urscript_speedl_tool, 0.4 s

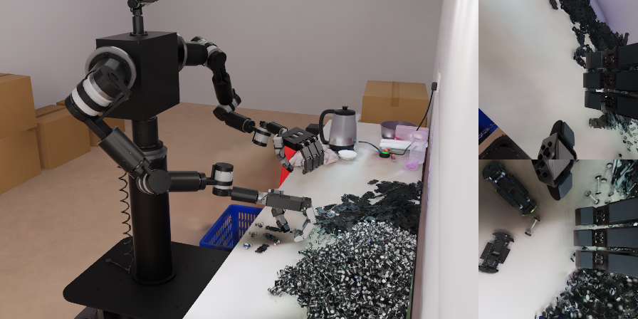R 190 878 1639, -10 98 -15, -70 4 71, 31, tips -109 -68 129, -102 -103 127, -78 -122 129, -56 -141 122. L 248 781 2008, 12 99 7, 93 -9 -36, 46, tips -109 63 133, -110 115 134, -86 134 134, -64 154 126. Camera 907, 0 34 94, 100 0 0

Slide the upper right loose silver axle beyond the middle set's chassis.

speedl(in_tool([0.137, 0.082, -0.015, -0.26, 0.62, 0.06]), a=5) # right
rq_move(141) # right
set_thumb([0.000, 0.015, 0.012]) # right
set_index([-0.031, -0.040, 0.016]) # right
set_middle([-0.034, -0.045, 0.014]) # right
set_ring([-0.031, -0.045, 0.014]) # right
speedl(in_tool([0.000, 0.000, 0.000, 0.00, 0.00, 0.00]), a=5) # left
rq_move(153) # left
set_thumb([0.000, 0.000, 0.000]) # left
set_index([0.000, 0.000, 0.000]) # left
set_middle([0.000, 0.000, 0.000]) # left
set_ring([0.000, 0.000, 0.000]) # left
